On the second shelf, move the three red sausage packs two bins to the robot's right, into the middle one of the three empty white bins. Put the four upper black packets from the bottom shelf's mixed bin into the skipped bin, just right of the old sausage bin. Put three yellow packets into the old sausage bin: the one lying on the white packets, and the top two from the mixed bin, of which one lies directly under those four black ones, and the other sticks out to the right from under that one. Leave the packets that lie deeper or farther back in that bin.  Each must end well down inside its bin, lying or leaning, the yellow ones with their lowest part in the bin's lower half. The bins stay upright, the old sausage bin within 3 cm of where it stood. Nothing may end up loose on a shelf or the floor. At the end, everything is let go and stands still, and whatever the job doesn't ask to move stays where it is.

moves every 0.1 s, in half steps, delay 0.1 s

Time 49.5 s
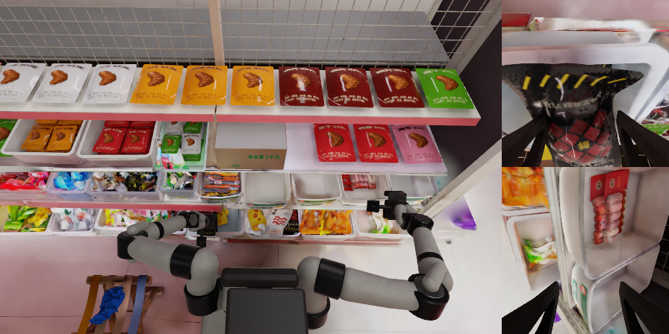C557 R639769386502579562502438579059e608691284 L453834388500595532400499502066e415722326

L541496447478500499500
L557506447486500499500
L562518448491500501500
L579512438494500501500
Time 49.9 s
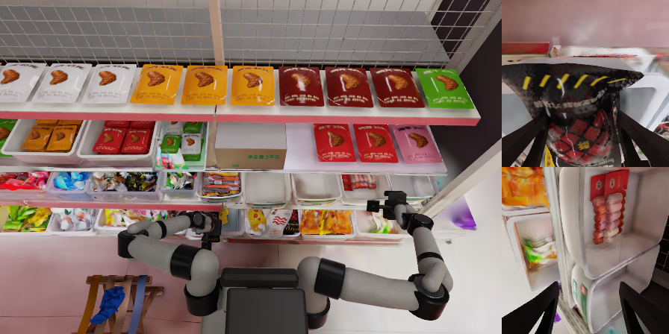C557 R639769386502579562502438579059e608691284 L460834380498597522400498502066e416722327

L591506426
L606486413496504500500
L606472408496504500500
L610454411496506498500
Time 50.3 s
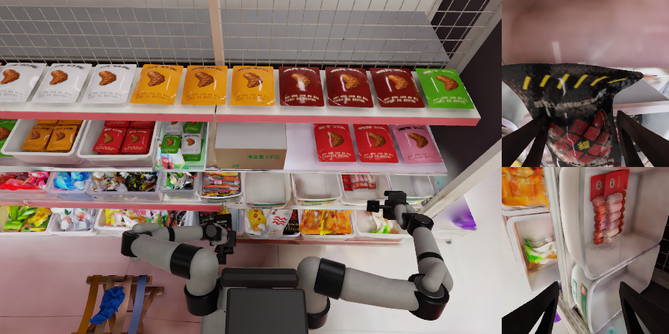C557 R639769386502579562502438579059e608691284 L477834365496598520400495503066e417725328

L605440423499506498500
L602424436502508499500
L603414447503508498500
L604406463505508497500
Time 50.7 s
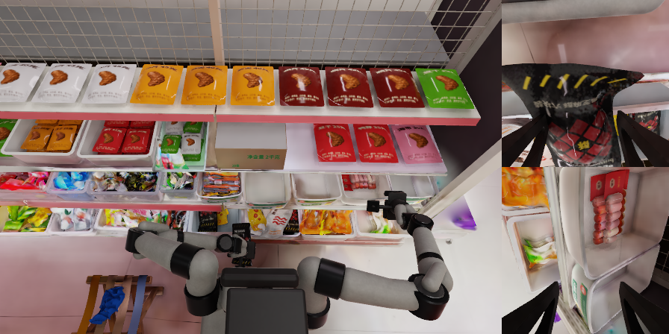C557 R639769386502579562502438579059e608691284 L497821351497598522400495507066e420727331

L602404471505508497500
L602402495509508495500
L604402514511508496500e574468561
L601410532509508495500e581452561
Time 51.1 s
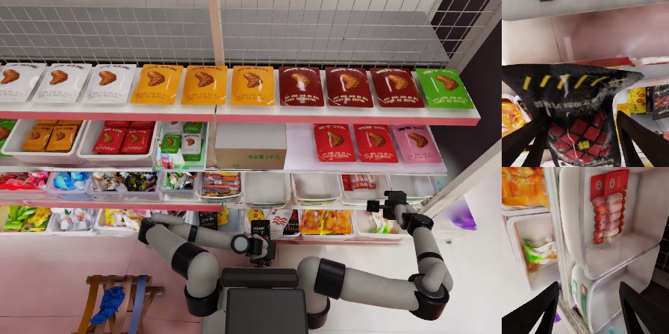C557 R639769386502579562502438579059e608691284 L517803348500596527401497511066e429727340

L602412549510508494500
L593430573507504496500
L588446573e578466537
L585456579e584458531
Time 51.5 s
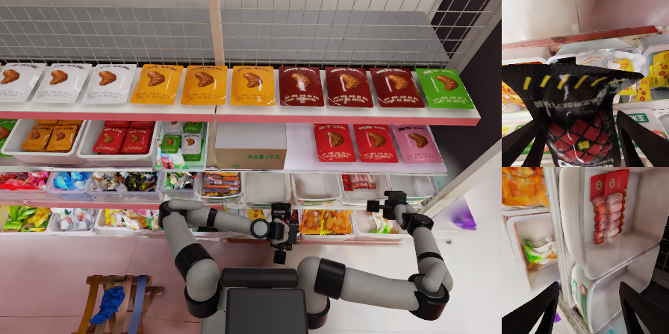C557 R639769386502579562502438579059e608691284 L537787361504595532401499514066e444721350

L586454581501506502500
L573466571499504503500
L561476559498502504500
L548484546499502505500e569466505
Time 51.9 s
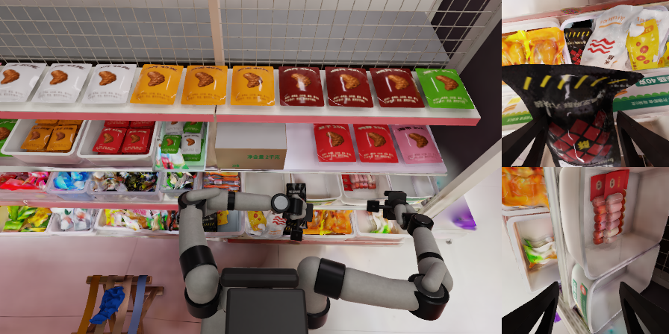C557 R639769386502579562502438579059e608691284 L551779379503595533401498514066e459716355

L542484538499502505500e563458500
L526488517500506504500
L514496496
L507500489
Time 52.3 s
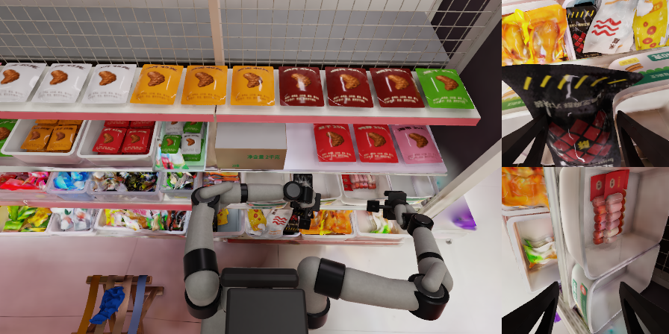C557 R639769386502579562502438579059e608691284 L557777387499594533401494514066e469711355

L504500491
L504500491
L503502493
L501502495
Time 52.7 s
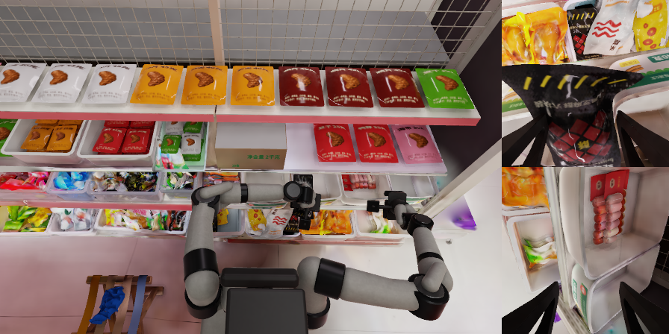C557 R639769386502579562502438579059e608691284 L557777386499595533401494515066e469711355

L502500496
hold
hold
hold
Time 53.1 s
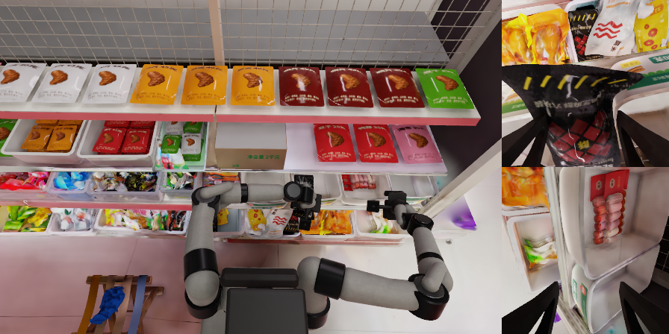C557 R639769386502579562502438579059e608691284 L558777386499595532401494515066e470711355

hold
L512496516502498503500
L526494531502496508500
L542486550506494510500
L552482560510494513500e597476483
L552486560518494510500e596472477
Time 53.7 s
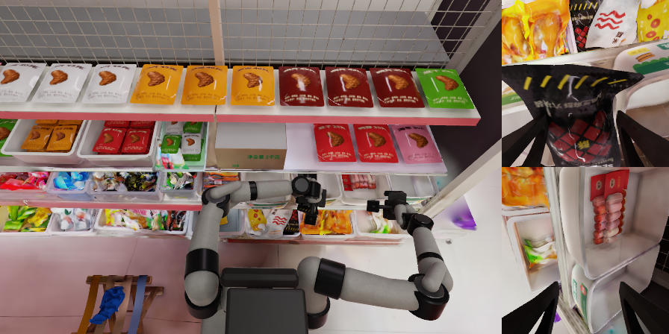C557 R639769386502579562502438579059e608691284 L563776393493594534401488512066e479711355

L547486555523494507500
L534498540521496504500
L521506534519496500500
L506514529515496498500
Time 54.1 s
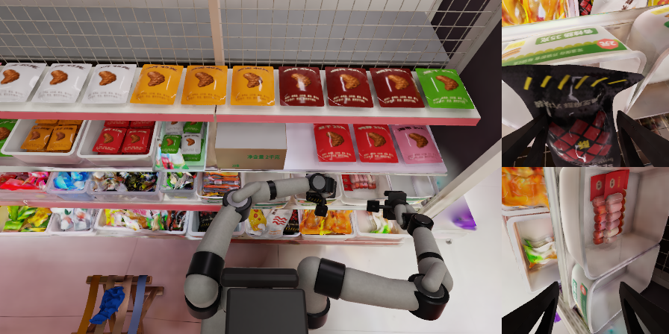C557 R639769386502579562502438579059e608691284 L572774402488588545402483507066e494708351

L499516529513496499500
L497506523510496497500e507496496
L498498520509494495500e504492495
L500492519509492495500
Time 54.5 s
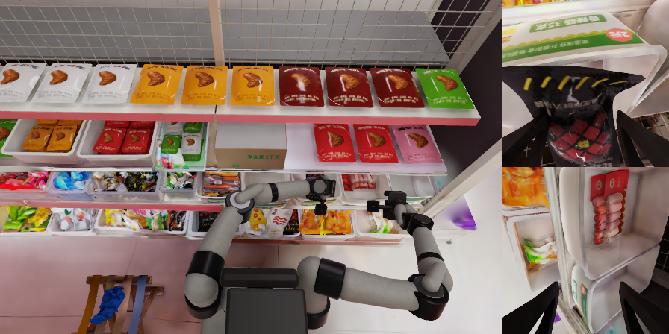C557 R639769386502579562502438579059e608691284 L572777407489585551401485503066e495709351

L498494520509492495500
L500508519510492494500
L502520520512492493500
L504544523505492492500
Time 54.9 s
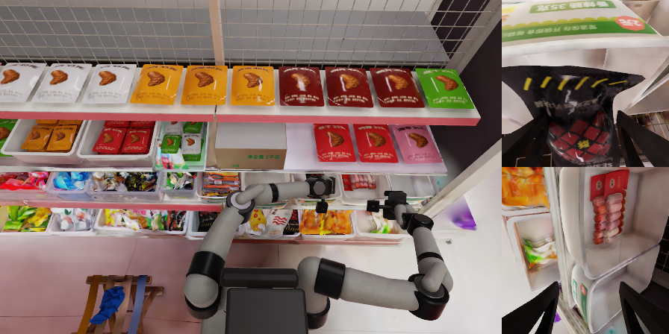C557 R639769386502579562502438579059e608691284 L572776409490583554401489498066e495709350

L508562525500490493500
L503576524486492497500
L506584513473496498500
L505572504473500498500
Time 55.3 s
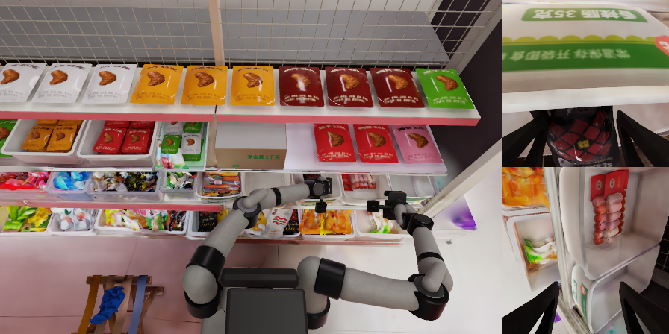C557 R639769386502579562502438579059e608691284 L573790415490586549401493492066e501717349

L505562492478504499500
L508546486483504499500e512538504
L506540482487504498500e486548515
L499526494493502500514
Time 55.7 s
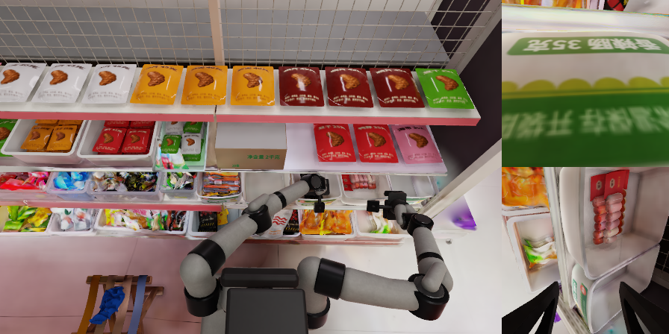C557 R639769386502579562502438579059e608691284 L575801414493593537400495495066e509723347

L486514504499498503514
L489506504502498503509
hold
L497496507
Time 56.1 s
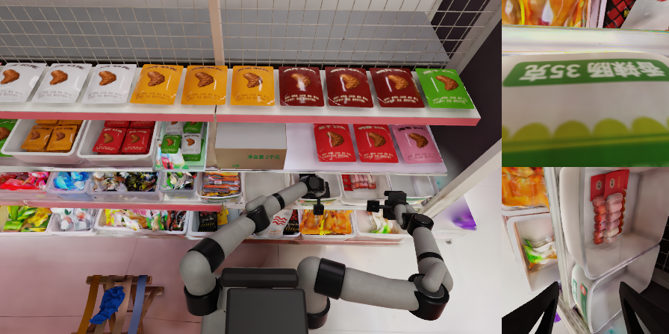C557 R639769386502579562502438579059e608691284 L573804414493594534400494495078e508726348

L498498504
hold
hold
hold
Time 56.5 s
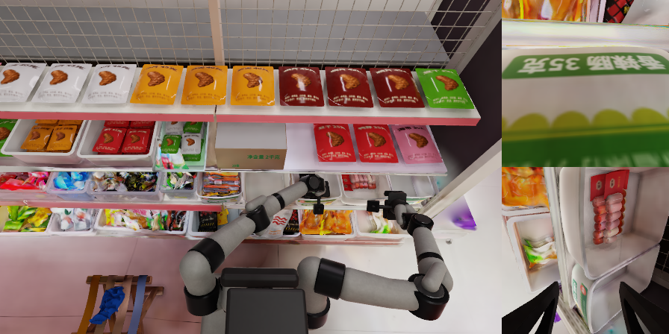C557 R639769386502579562502438579059e608691284 L573803414492593535400494495078e508726348

hold
L501486502503500501500
L501472502507500500500
L499460503510500501500
L496456505512500500500e449506524
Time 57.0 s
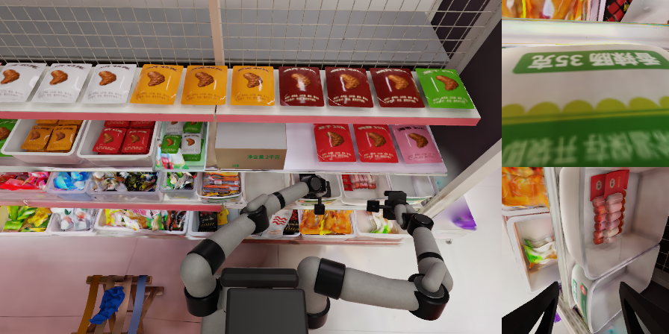C557 R639769386502579562502438579059e608691284 L574800414493592538400494495078e506724348

L488454500511500498500e432512531
L481460492508502498500
L475456482503504498500
L478442476501506495500
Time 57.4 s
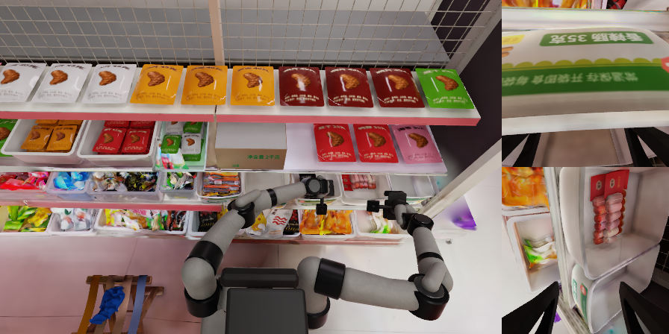C557 R639769386502579562502438579059e608691284 L575790411497590544400497498078e495724352

L472440461500512496500
L459444455498514497500
L431460448496512500500
L411470446493510504500
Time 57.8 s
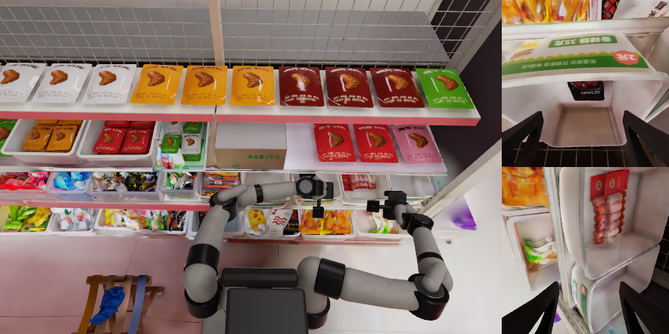C557 R639769386502579562502438579059e608691284 L571778401506590543400502508078e480719356

L389494441489508509500
L378510441489506509500e394456482
L369532448487502510500e397460473
L370536459489498509500
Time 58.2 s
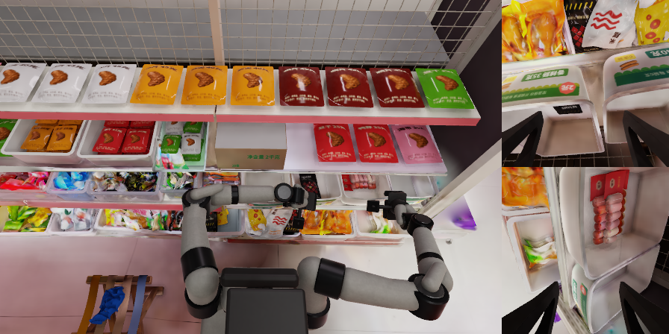C557 R639769386502579562502438579059e608691284 L550778387504593536401498516078e459713354

L375546470490496506500
L376560469487496506500
L379566484489492504500
L378570492490492503500
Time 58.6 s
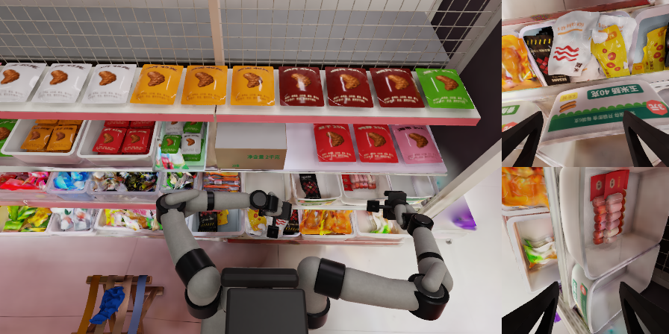C557 R639769386502579562502438579059e608691284 L526787381500596529401496514078e442710347

L379574496491492501500
L379572501493492500500
L378574506496490500500
L379574508496490500500
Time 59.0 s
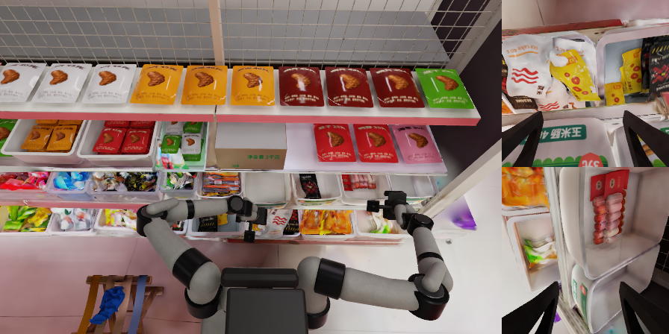C557 R639769386502579562502438579059e608691284 L503802380499597524400497509078e429711339

L376576512496488500500
L378574510495488499500
L383572507496488498500
L388568507497490499500
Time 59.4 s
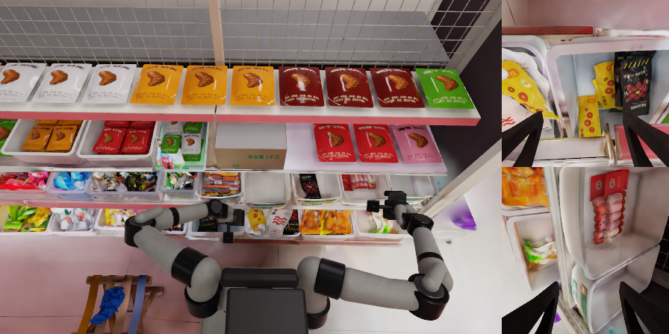C557 R639769386502579562502438579059e608691284 L479816384499598522400499502078e421714333

L403560502497492499500
L416552504500492500500
L431542502500494500500
L441534503500494500500
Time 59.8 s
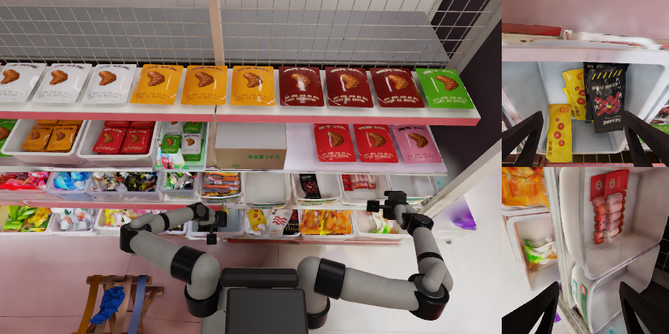C557 R639769386502579562502438579059e608691284 L461827386499598522400500496078e418717329

L468518501
L488506500
hold
hold
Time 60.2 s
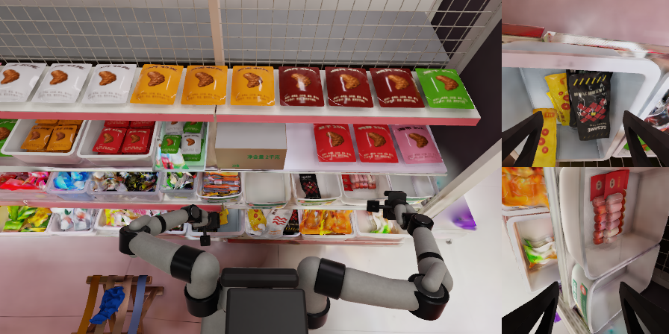C557 R639769386502579562502438579059e608691284 L454831386498598521400500493078e417718328

hold
hold
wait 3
L498518508503500498500
L493534516505498497500
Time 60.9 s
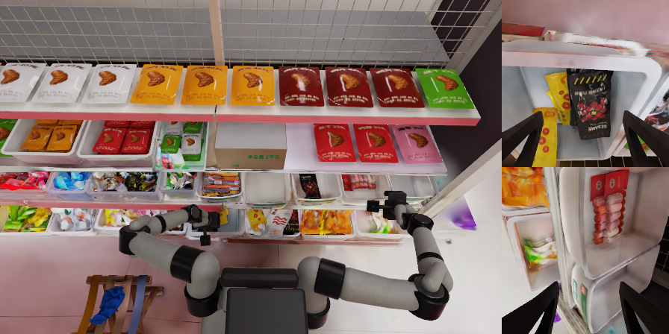C557 R639769386502579562502438579059e608691284 L455831386499598522400500493078e417719329

L488554519508494498500
L488562523510494497500
L493560523509496495500
L492554521507496496500
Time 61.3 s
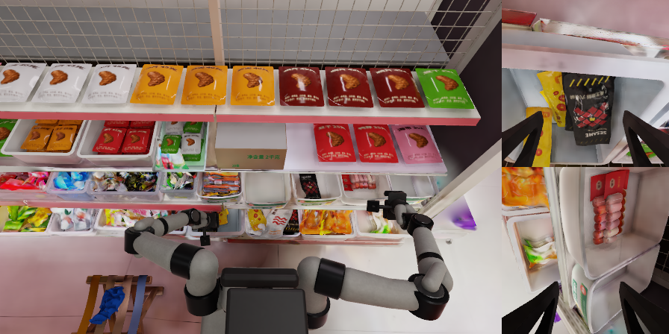C557 R639769386502579562502438579059e608691284 L453841391501596528401504490078e419726331

L493548523506496499500
L494544525506496499500
L497540523505496497500
L496540521505498497500
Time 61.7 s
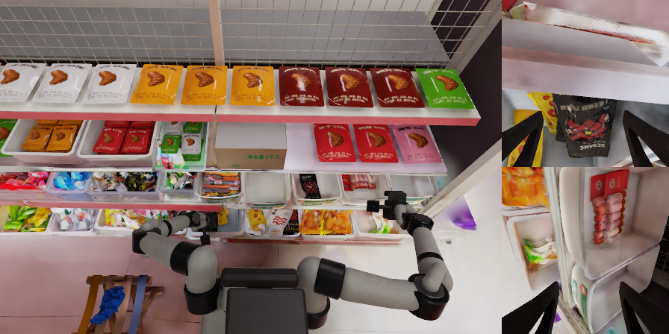C557 R639769386502579562502438579059e608691284 L451850396502594533401506488078e421734333

L495538519
L499534517502498499500
L502530515
L503528512
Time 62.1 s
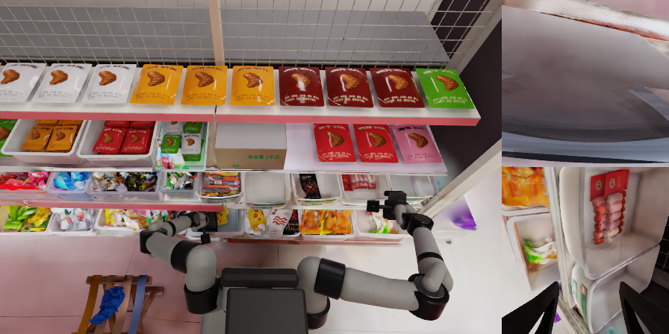C557 R639769386502579562502438579059e608691284 L450856400502594535401507487078e424740335

L501518506
L502506499
L500502500500500500495
L497502499501500502495
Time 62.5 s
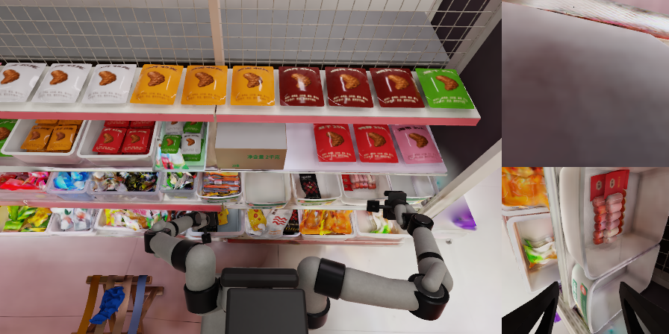C557 R639769386502579562502438579059e608691284 L450859402503593535401508487077e427744336

L497500499501500502490
L497500499500500500490
L496500500500500500490
L499500498500500500490
